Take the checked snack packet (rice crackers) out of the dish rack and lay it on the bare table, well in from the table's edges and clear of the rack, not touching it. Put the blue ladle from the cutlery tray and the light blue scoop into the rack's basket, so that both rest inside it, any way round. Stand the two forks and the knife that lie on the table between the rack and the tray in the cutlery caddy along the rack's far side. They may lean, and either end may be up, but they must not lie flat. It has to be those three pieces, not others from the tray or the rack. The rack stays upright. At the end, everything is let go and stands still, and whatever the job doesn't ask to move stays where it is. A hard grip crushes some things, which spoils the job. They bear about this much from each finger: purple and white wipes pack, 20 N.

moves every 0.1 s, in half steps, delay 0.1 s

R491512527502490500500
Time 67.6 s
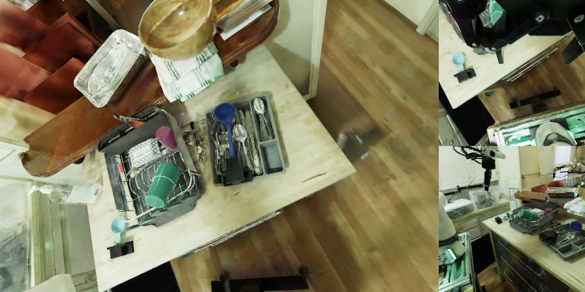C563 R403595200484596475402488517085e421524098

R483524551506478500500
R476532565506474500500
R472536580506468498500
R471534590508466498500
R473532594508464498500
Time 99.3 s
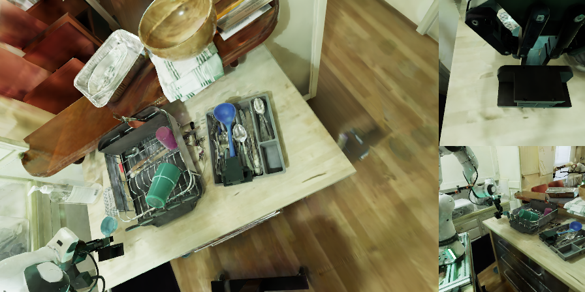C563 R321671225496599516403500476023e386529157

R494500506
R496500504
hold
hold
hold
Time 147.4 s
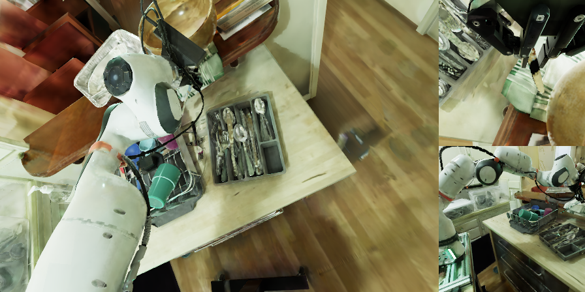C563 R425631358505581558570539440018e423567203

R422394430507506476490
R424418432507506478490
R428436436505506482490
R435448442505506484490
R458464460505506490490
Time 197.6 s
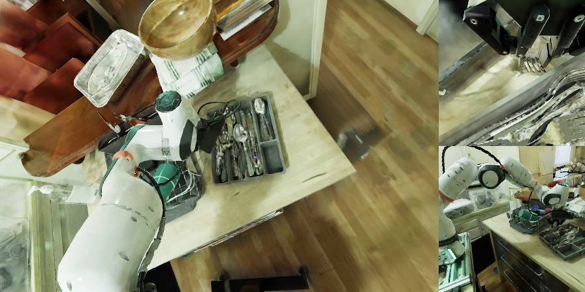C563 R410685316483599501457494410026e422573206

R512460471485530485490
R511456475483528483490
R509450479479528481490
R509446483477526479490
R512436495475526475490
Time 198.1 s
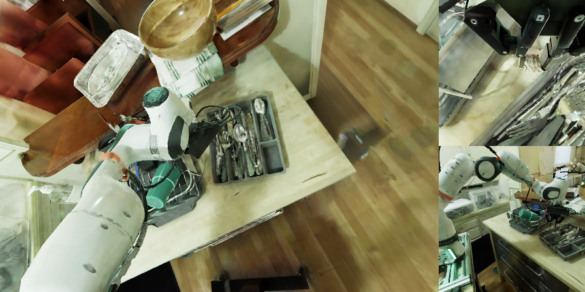C563 R414678310492599494439490421027e419566203

R515428509472526473490
R521428509481518481490
R524434507489508487490
R518466507496502492490
R510486503496500494490
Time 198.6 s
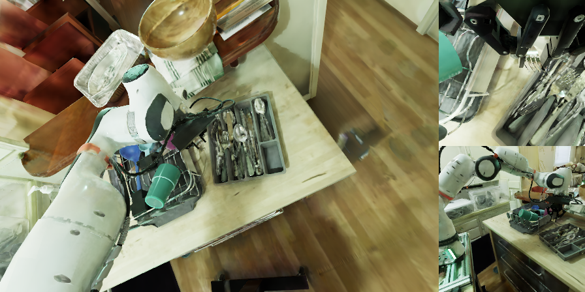C563 R418664308501598482428488432026e416567204

R500496504
R494498504
R492498506
R492498506
R491498511
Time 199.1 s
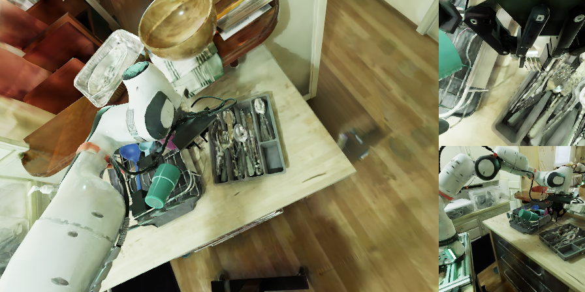C563 R420663307502598480427488433026e416567203

R491500513
R495502512
R499502510
R500502506
hold
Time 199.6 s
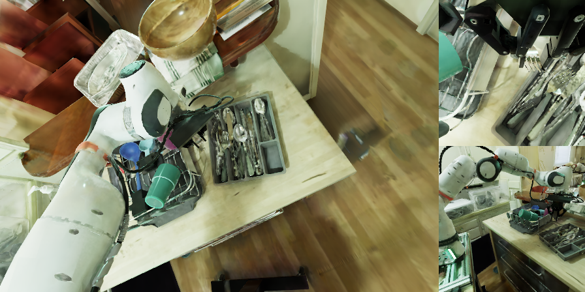C563 R419663308503598480428489432026e415569204

hold
hold
R502498498
R502498496
R502498496
R502498496
R502498496
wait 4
R520462499502496496490
R542428502501490490490
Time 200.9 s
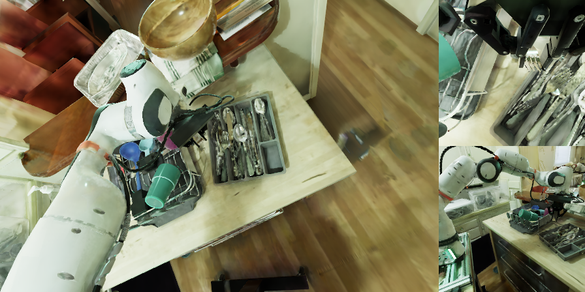C563 R419663309504598480427489432026e416569204

R552386505503480480490
R551358509505472474490
R525356511504464470490
R499366512504458468490
R469386512504454466490
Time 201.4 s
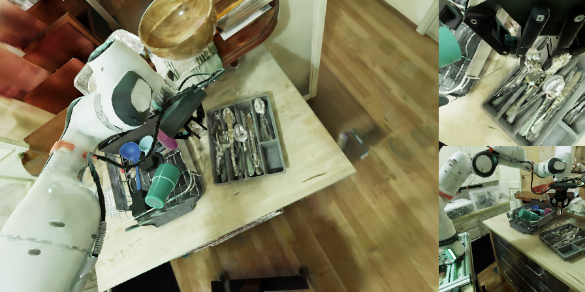C563 R428642310519597485436501424026e414562201

R453402513504450466490
R438418509504450466490
R432428504502450468490
R422436504504450470490
R416440507504448472490
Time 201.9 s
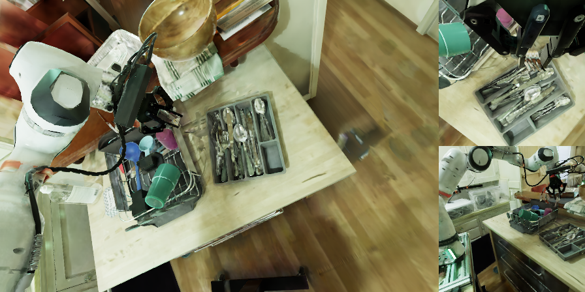C563 R417623313543590497461515409026e405555196

R414450507507450474490
R414458507507452476490
R430470506505460480490
R430474506503462482490
R428476508503460482490
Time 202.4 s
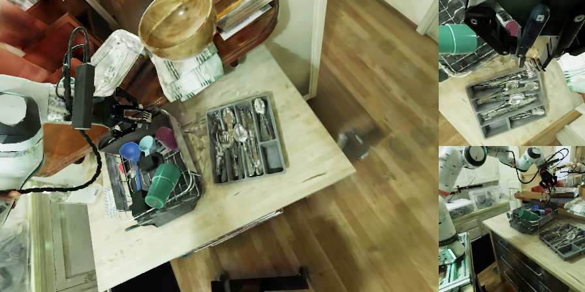C563 R400614314556582513489523403026e396550190

R428476508505462482490
R418478507505462484490
R412480507505462484490
R412480507505462484490
R410482507505462484490
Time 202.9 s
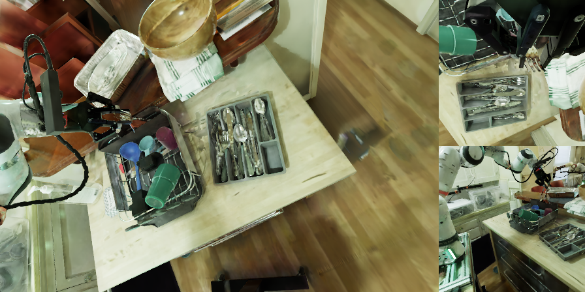C563 R385609315561575527512526404026e391548186

R406484507505460484490
R404486507505460484490
R402488507503460484490
R400490506503462484490
R398492508503462484490
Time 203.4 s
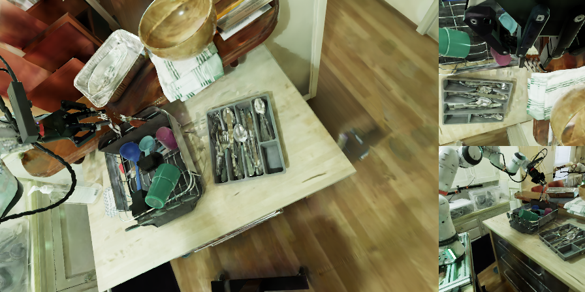C563 R368605316561566543534527410026e385547183

R424496508503470488490
R422502510503470488490
R419504513503470488490
R411506515503468486490
R419508513503472488490
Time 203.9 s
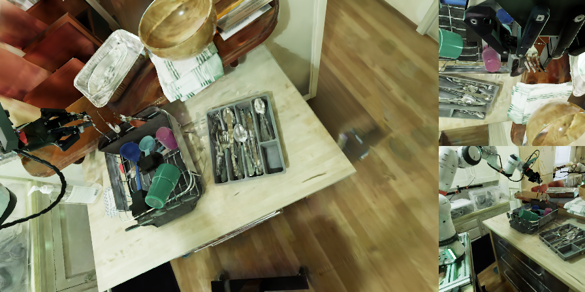C563 R353603316558560555551526418026e381547180

R425510514503474490490
R435510516504478492490
R443510517504480492490
R449508517502482492490
R455508517502484494490
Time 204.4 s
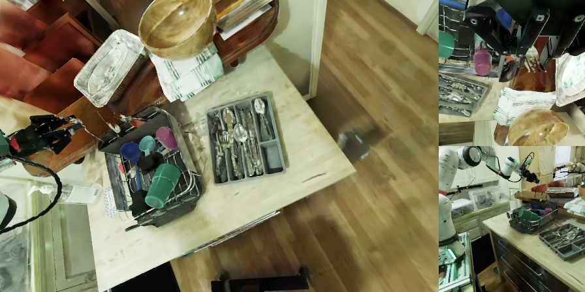C563 R342603316555555563561525425026e378549179

R457508516502484496490
R459506516502486496490
R461506516502486496490
R461506516502486496490
R463508516500488496490
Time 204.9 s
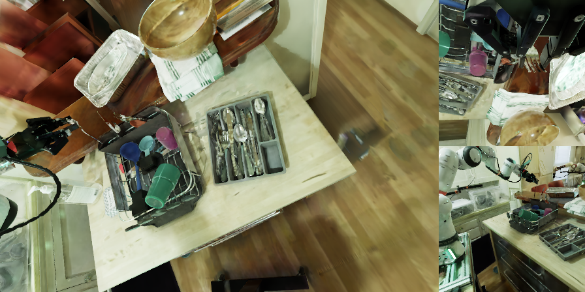C563 R338603316553553566566524428026e377549179

R469508516500490496490
R473506516500492498490
R477506515500492498490
R479504515500492498490
R479506515500492498490
R479506515500492498490
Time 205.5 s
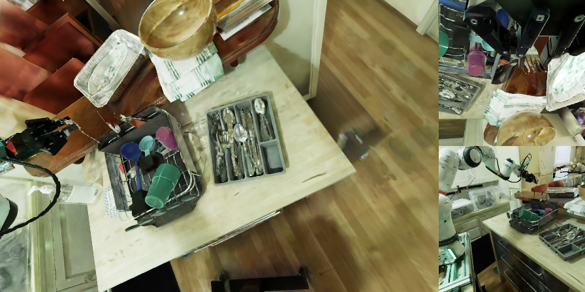C563 R336604316552553567567523430026e376550179

R483506513
R487504511
R492500508
R498498504
hold
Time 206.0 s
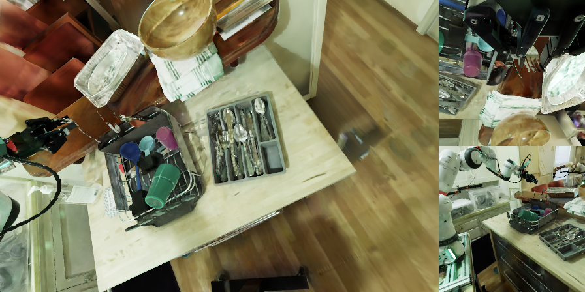C563 R334605318550553569570523432026e375552180

hold
hold
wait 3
R500524498
R498548498
R496576500
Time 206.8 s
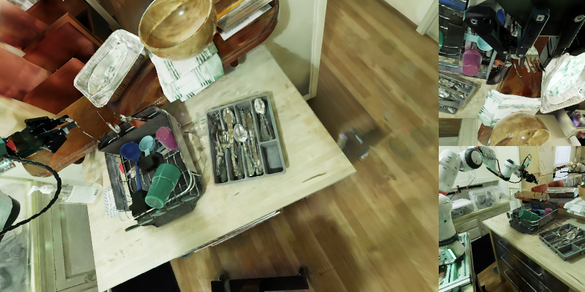C563 R334605318550552569570522432026e375552180

R496594500
R500578498
R500570498
R502558496
R502552496
